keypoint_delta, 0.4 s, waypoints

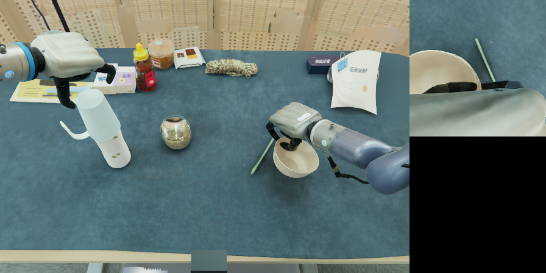R 185 630 415, -22 97 -12, -55 -2 84, 2, tips -9 99 105, -25 109 134, -35 75 101, -46 77 80, -64 76 77. L -242 439 419, 3 100 -2, 67 -1 74, 80, tips 5 76 139, 16 146 146, 28 73 100, 37 82 77, 52 86 66. Camera 715, -1 82 57, 100 1 0

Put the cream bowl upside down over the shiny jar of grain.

R517503515387431461397432456 L537508480562472505567505488t500501499i500500500
